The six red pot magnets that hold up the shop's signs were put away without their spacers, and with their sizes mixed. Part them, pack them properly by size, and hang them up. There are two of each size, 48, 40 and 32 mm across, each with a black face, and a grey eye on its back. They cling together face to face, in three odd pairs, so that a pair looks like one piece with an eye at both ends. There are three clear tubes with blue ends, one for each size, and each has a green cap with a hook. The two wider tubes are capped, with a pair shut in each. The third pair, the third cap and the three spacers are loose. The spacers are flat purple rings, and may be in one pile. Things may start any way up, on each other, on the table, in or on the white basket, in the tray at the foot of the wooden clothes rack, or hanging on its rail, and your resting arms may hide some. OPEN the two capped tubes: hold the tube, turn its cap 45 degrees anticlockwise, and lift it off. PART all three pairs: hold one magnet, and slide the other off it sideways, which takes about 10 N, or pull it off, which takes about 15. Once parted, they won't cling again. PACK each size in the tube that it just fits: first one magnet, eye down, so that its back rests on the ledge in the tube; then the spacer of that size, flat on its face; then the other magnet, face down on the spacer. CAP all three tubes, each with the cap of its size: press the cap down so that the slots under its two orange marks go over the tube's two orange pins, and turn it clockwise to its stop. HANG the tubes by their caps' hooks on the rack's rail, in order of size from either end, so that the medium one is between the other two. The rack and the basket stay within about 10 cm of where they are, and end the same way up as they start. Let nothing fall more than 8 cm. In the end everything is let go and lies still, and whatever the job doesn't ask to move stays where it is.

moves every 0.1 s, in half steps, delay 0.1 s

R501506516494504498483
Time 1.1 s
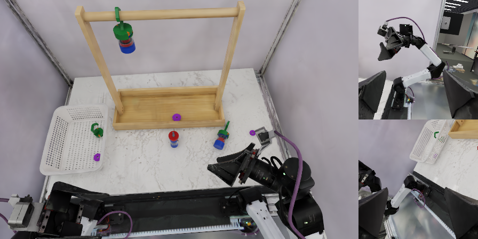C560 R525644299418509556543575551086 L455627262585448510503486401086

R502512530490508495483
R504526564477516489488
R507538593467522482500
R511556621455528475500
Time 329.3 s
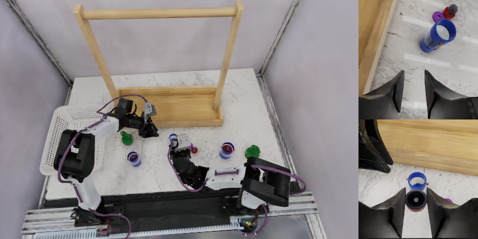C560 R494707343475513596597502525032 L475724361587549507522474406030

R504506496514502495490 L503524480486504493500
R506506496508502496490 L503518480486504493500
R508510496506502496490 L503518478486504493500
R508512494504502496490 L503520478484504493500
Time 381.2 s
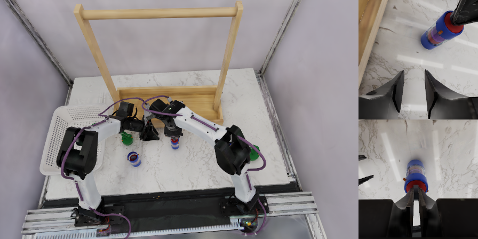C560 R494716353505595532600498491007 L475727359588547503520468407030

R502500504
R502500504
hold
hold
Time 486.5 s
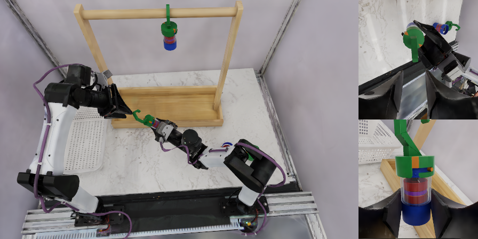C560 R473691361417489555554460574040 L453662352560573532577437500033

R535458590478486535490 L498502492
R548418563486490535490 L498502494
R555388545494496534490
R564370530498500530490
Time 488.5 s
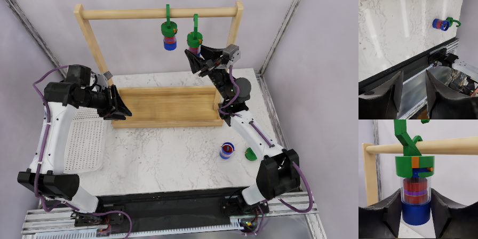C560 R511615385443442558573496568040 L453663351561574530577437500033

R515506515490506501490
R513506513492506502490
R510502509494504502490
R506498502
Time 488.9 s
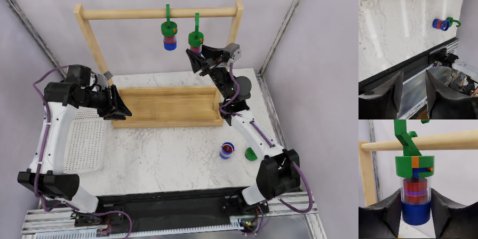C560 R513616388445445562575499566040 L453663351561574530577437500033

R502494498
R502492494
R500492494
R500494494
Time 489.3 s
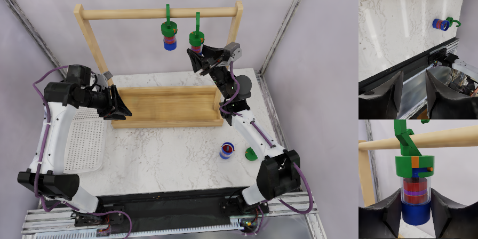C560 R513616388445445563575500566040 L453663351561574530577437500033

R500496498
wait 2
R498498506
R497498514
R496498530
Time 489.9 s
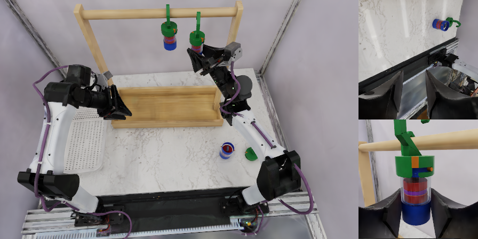C560 R513614387445444563575500566040 L453663351561574530577437500033

R495504546
R493518556
R491532558490498495490
R487538543490498495490
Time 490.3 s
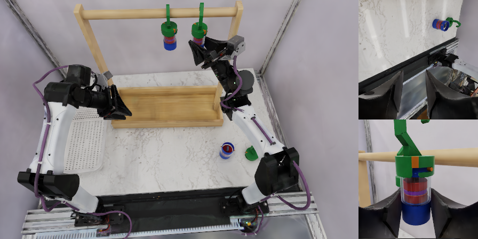C560 R515610391447442562576499564040 L453663351561574530577437500033

R486534529492496496490
R487532519492496496490
R487532519492496496490
R487532519492496494490
R487532519492496494490
R487530517492496496490
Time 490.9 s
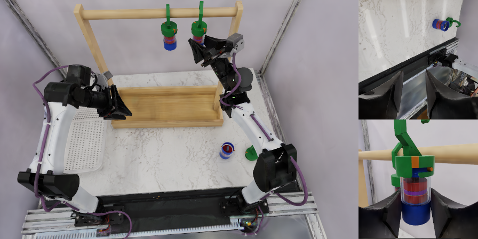C560 R514611393447442562576499565040 L453663351561574530577437500033

R491528516494498496490
R493518510
R498508502
hold
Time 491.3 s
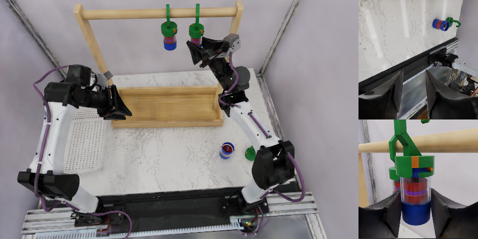C560 R513615395445445563575500566040 L453663351561574530577437500033

R502498496
R502498496
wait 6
R500498500
R500498504
R499498512
R499500518
R498500528
R498498536
R498496538
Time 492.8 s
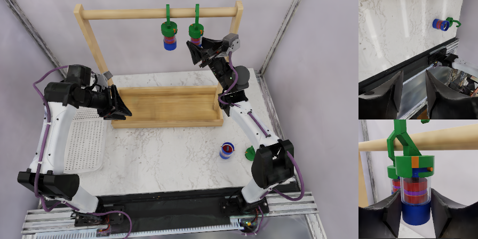C560 R513616398445446564575500566040 L453663351561574530577437500033

R498492534
R498490528
R499488522
R497490518
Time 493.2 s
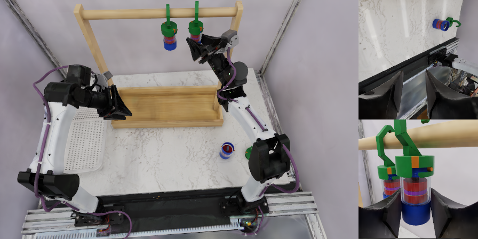C560 R513616402445446564576500565040 L453663351561574530577437500033

R497492514
R497494512
R497494510
R498494508
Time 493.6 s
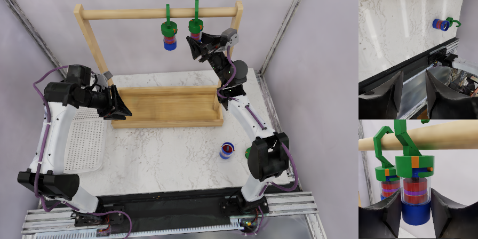C560 R513616403445445563576499565040 L453663351561574530577437500033

R498494508
R498494508
R498496508
R498500506
hold
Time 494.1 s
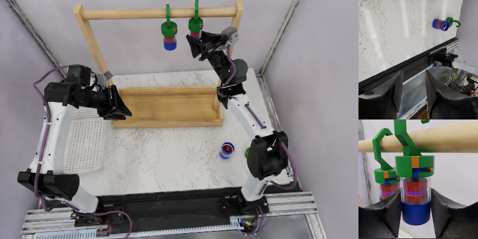C560 R513615404445445563576499566040 L453663351561574530577437500033

hold
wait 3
R500502504
R500504508
R499506512
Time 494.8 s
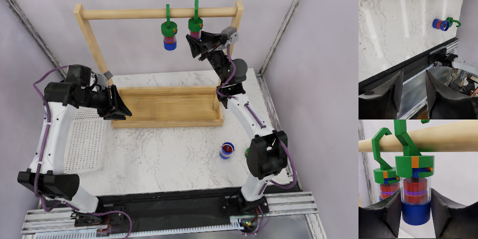C560 R513615404445445563575499566040 L453663351561574530577437500033

R501510516
R501512516
R501512514
R501508510
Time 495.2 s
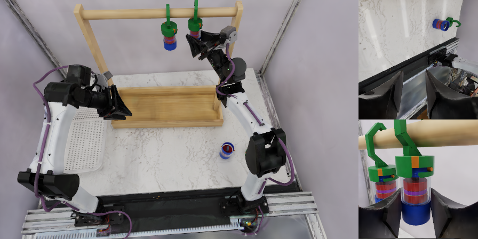C560 R513617407445446564575500566040 L453663351561574530577437500033

R500502506
R500498502
R502496500
R502494498
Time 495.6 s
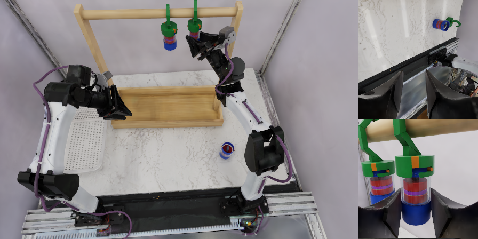C560 R512619408445447564575501566040 L453663351561574530577437500033

R502494496
R502494496
R502494496
R502494496
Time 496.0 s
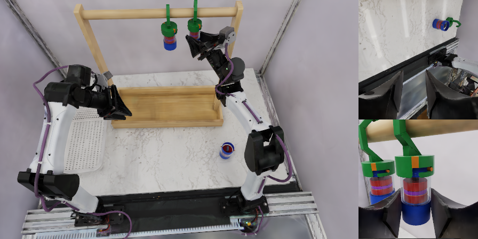C560 R513619408445446564575500566040 L453663351561574530577437500033

R502496496
hold
hold
hold
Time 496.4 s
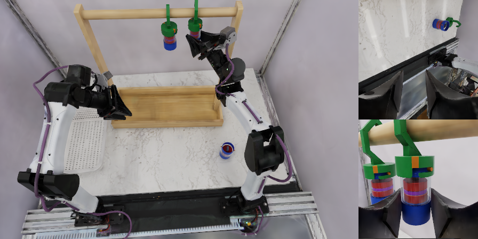C560 R513618408445445562575499566040 L453663351561574530577437500033

R498506502
R498506502
R498506502
R500506502
R500510502
R498514502
R498518504
R500522504
R500526504
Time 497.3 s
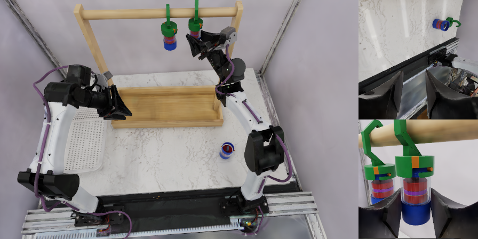C560 R513617407445444562575499566040 L453663351561574530577437500033

R498532504
R498534506
R498532504
R498526504
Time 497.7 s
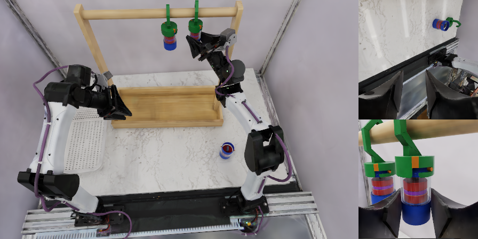C560 R513619407445444562575499566040 L453663351561574530577437500033

R498522504
R498520504
R498520504
R498520504
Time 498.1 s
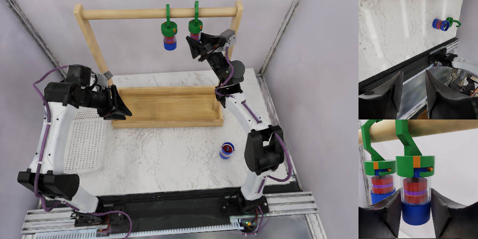C560 R513620407445444562575499566040 L453663351561574530577437500033

R498518504
R500512504
R500506502
hold
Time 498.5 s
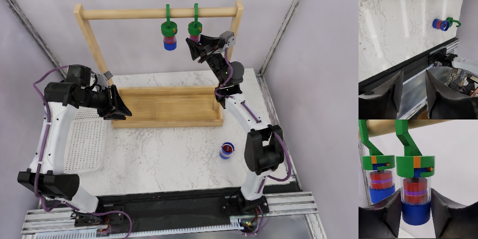C560 R513622408445445563575500566040 L453663351561574530577437500033

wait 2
R500500498500496498490
R500500498500490498490
R498500496500488500490
R498498496500486500490
R496498498498488500490
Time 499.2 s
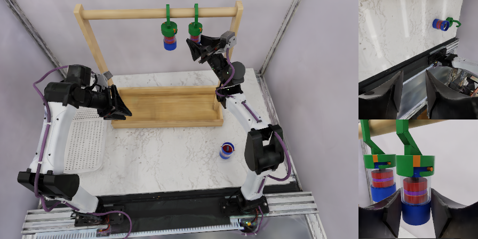C560 R513622407443445561573499568040 L453663351561574530577437500033

R496498498498492500490
R498498500500494498490
R498498502
R498498502
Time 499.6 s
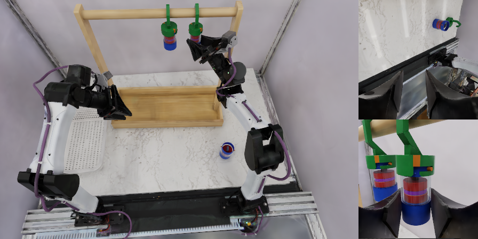C560 R513622407442444559571500570040 L453663351561574530577437500033

R496498502
R496498502
R496498502
R496498502
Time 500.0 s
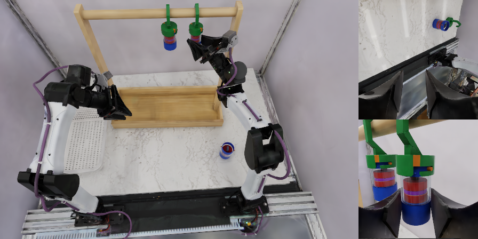C560 R513622407441444558571499571040 L453663351561574530577437500033

R496498500
hold
hold
hold
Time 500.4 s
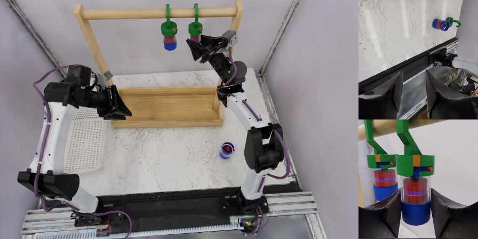C560 R513622407440445558570499571040 L453663351561574530577437500033

R502498500498502500524 L512502505508502498540
R502498500498502500524 L521504511514504499540
R502498500498502500524 L539512512524508495539
L555508511536510494512
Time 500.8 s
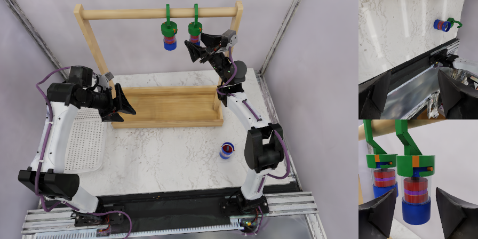C560 R513622407440445558570499571063 L454667353561574529577436499075

R502498500 L578512503547516491508
R504496498 L592510503555518487500
R506496492502500502500 L598516508559520487500
R511496485504500502500 L599520514561518486500
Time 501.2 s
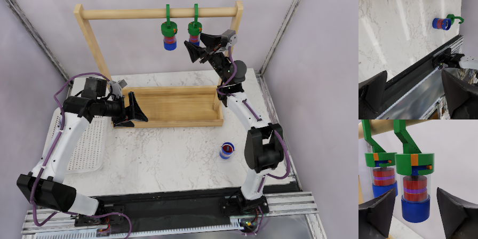C560 R513623408440446559570500571063 L466676349567567531573435482083

R522512471 L601520518563518486500
R531526456504498500500 L603520518565516484500
R552558439492498492500 L605512518567516482500
R566576430485498485500 L607508518567518480500
